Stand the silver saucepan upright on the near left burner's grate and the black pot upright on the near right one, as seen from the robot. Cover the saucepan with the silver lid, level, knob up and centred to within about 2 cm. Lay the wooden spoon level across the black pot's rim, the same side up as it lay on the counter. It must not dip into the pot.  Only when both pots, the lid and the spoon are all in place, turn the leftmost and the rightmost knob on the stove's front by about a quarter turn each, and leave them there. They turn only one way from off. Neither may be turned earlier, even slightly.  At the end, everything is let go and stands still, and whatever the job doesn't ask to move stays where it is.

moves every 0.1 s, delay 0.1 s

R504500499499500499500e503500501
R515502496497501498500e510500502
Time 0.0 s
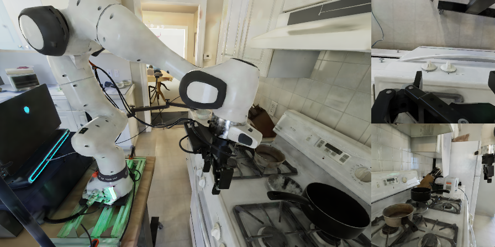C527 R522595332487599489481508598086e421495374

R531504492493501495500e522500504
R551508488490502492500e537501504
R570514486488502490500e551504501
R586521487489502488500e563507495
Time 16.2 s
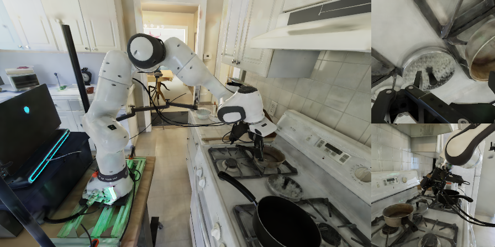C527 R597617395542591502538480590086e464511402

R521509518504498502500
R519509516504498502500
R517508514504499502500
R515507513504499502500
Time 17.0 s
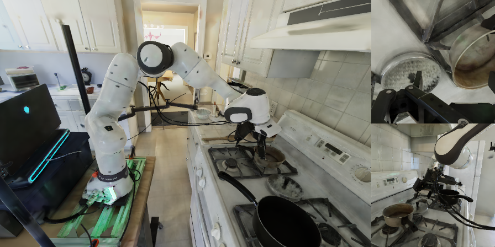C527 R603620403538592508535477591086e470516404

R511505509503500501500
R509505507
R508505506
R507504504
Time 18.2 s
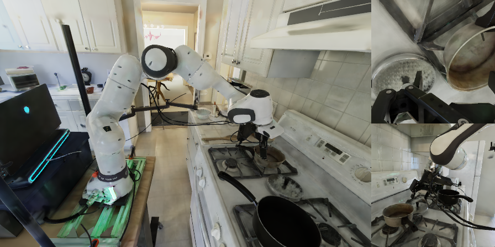C527 R606622405537592511535475590086e473518403

hold
R507510499
R515519499
R522529498
R528536497499499500500
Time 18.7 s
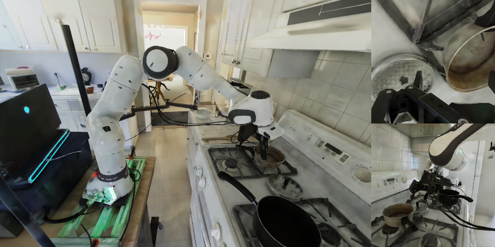C527 R607624406537592512535474590086e475520404

R528539499
R527539501
R524536503499500499495
R523534504499500499495
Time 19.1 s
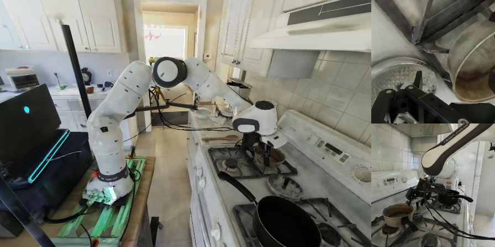C527 R613635405536593512535475590086e483528404

R518522503499500498460
R514511501499500498460e510513497
R510502500499500498460e505506496
R507497498499500497460
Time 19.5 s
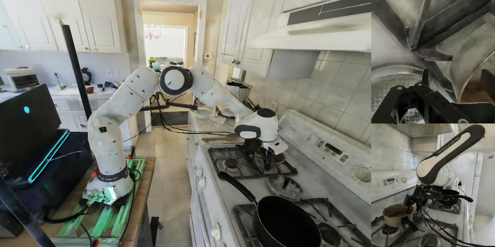C527 R616643407535593512535475590065e487535405

R505496497499500498460
R504497497498500498460
R502498498498500498460
R501499498498500499469
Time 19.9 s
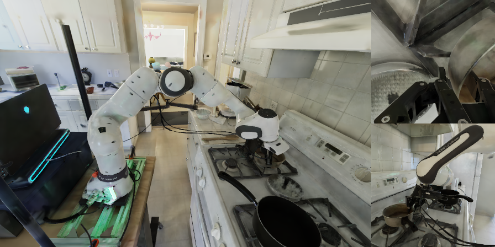C527 R618642406536592513534474590025e488535404

R500500499499501499479
R498500499500501500489
R498500499500502500495
R498500499500502500495
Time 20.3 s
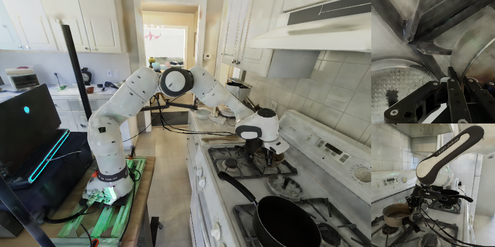C527 R618642406537592512533475591005e488535404

R498500499500502500495
R498500499
R498500499
R497500500
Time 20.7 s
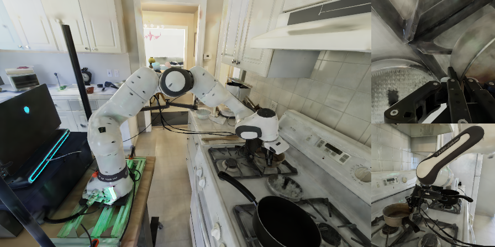C527 R619642406538592511534475590005e488535404

R497500500
R494488499
R491476499
R489465499
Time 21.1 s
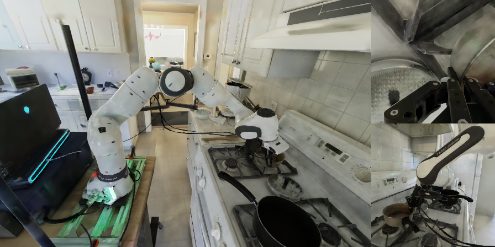C527 R618642406538592511535475590005e487535404

R488456500
R490462502
R491472503
R493483502
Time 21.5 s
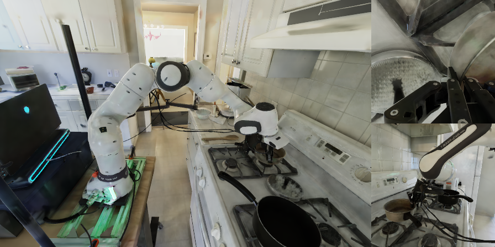C527 R617634405539592510535475591005e484530404

R495490502
R497492501
R499494502
R501496502
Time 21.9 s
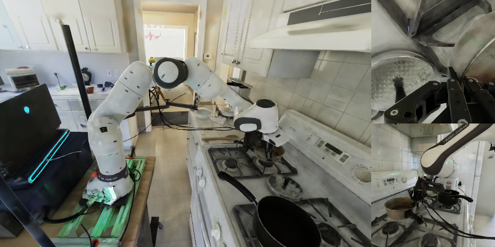C527 R615631405538592511535475590005e483528404

R501498501
hold
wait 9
R488501501500493501495
R474501502500487501495
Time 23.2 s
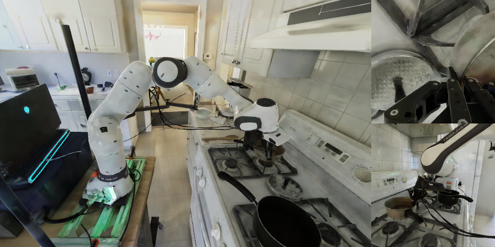C527 R614631406537592511535475590005e482527403

R460501503500481502495
R450499505501478503495
R445497506502476503495
R443495507502475503495
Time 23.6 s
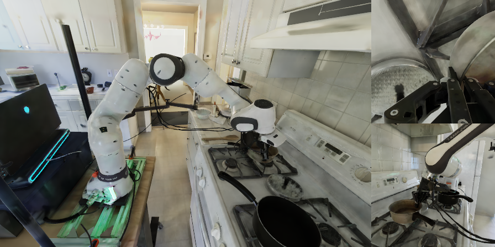C527 R606633405533593514521478595005e479523401

R443496507503473503495
R444497506503472503495
R447501505503476502495
R453503505502482501495
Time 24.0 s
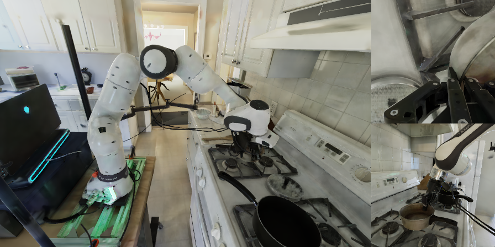C527 R592633406524595522499478598005e474516397

R462504505502487500495
R472508506502492499495e489489487
R481510504502495498495e494494489
R488511501502497497495
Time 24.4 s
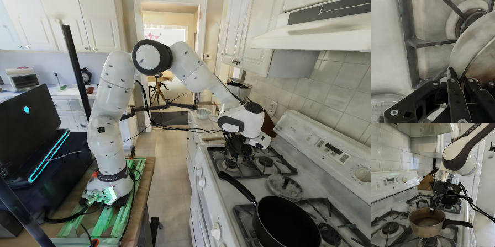C527 R582635407519595525489477597005e470512394

R492510499501498497495
R495507499501498497495
R498506501501498497495
R501507502501499496495
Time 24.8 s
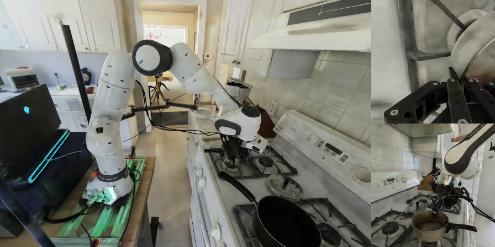C527 R579639407518595526488476596005e470512392

R502508501501499496495
R503510501500499496495
R503509500500499497495
R504507500500499497495
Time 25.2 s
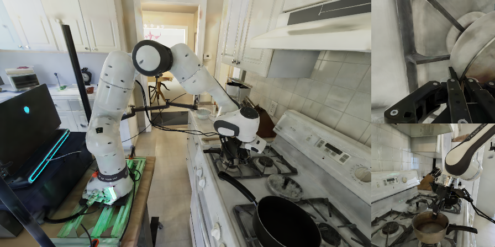C527 R578640407518595526487476596005e470512392

R504506500500499497495
R505504500500499496495
R505504500500499496495
R504504500
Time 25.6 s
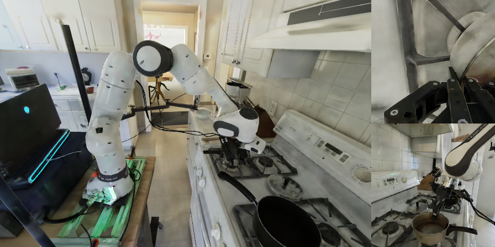C527 R579641407519595526487476596005e471513393

R502503499
R501502499
hold
hold
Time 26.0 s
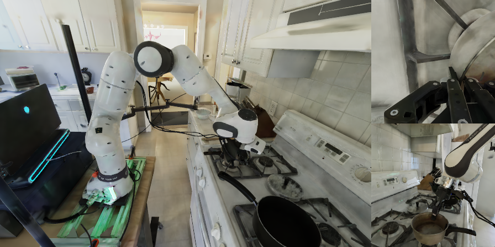C527 R579641407521594526485476596005e471513392

hold
hold
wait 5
R499501500500500501534
R499501500500500501534
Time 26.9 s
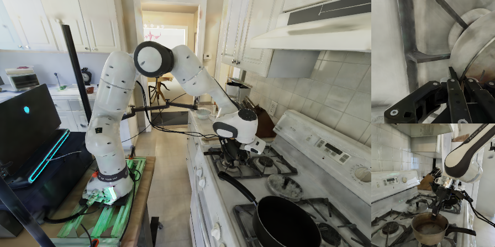C527 R579641407521594526485476596006e471513392

R499501500500500501532
R499501500500500501522
R500500500500500500513
hold
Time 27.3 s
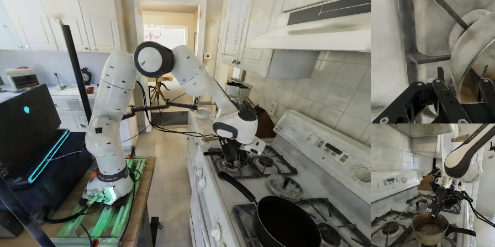C527 R579642407521594526485476596037e471513392

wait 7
R497487497
R494475493
R496463488
R495455485
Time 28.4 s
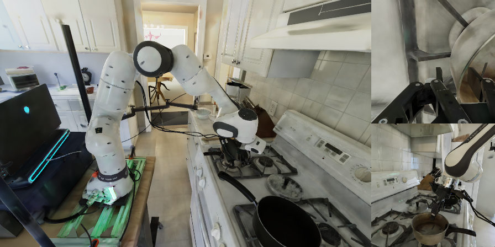C527 R580639406522594526485476596039e470512392

R503457483498501501516
R511462482496502501516
R520471483495502501525
R528478484494502501516
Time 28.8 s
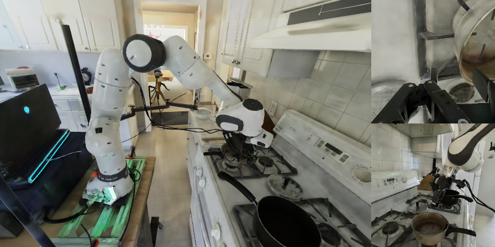C527 R583628401524594525486478597053e466509389

R534486483494502501522
R539491482494502501516
R542498480493503501510
R544502479492503501500
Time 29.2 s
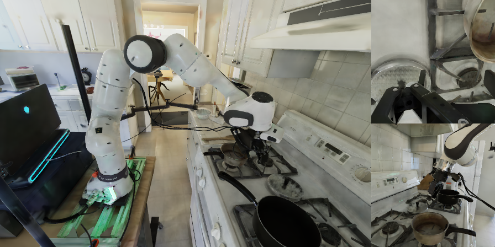C527 R592621396527594521487482597077e468510389

R546505478491503501500e533527502
R546505477491503501500e534530501
R547506477492503501500
R546506478493503501500
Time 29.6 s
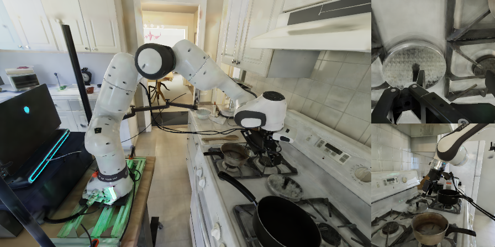C527 R604621390529595514489489599080e475516390

R535506485495502501500
R532506487495502501505
R529506489495502501505
R528505489495502502500
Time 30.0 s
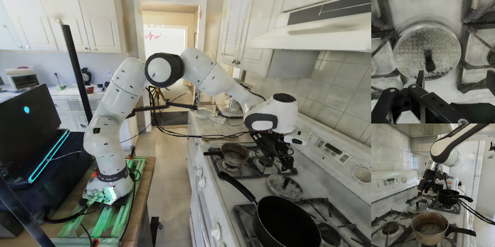C527 R614622385531595509491493599083e482522390

R523504490495502502500
R520504490495502502500
R517503490496502502500
R515503491496501502500
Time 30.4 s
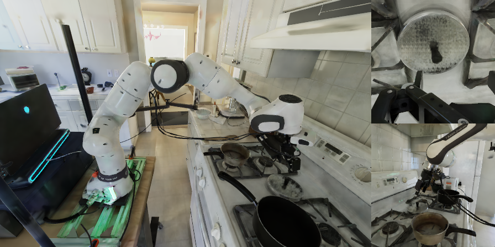C527 R619623383531595507492495600085e486527390

R514502491496501502500
R513502491496501502500
R512502491496502502500
R512502492496502502500
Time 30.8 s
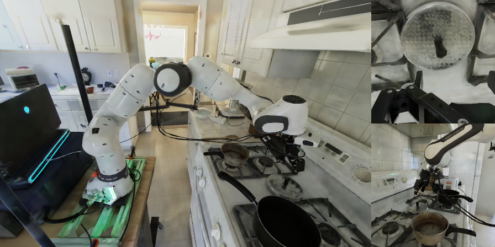C527 R623623382532595506492497600085e488530390

R509502493496502502500
R506502494497501502500
R503502495497501502500
R502502496497501502500
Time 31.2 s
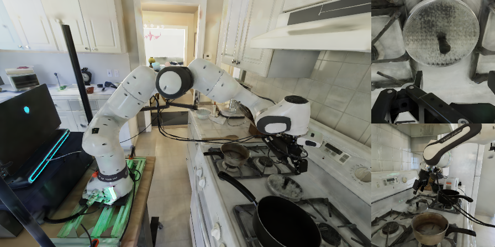C527 R625623381532595505492498600085e489532390

R501501496497501502500
R501501496497501502500
R501501497
R501501498
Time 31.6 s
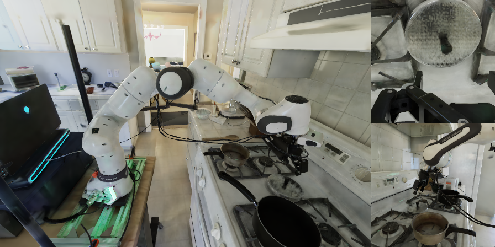C527 R625623380531595503493499600085e490533390

hold
hold
hold
hold
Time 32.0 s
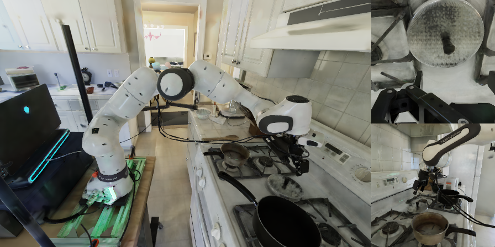C527 R625624379531595502493500600085e491534390

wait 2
R502511501499500501500
R504522500497500502500
R506533500495500502500
R509540499493500502500
R509540499495500501500
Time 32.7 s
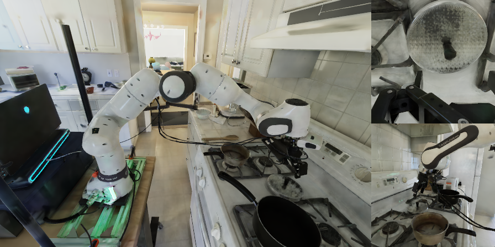C527 R625629380528596499493503600085e492537391

R510538499496500500500
R509530498
R509522497
R509513497500500497494
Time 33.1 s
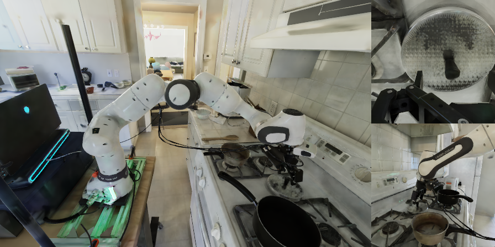C527 R626641380525597496493506600085e495543392

R508506498500500496494
R508502498500500496460
R507500498501500496460
R506500498501500497460
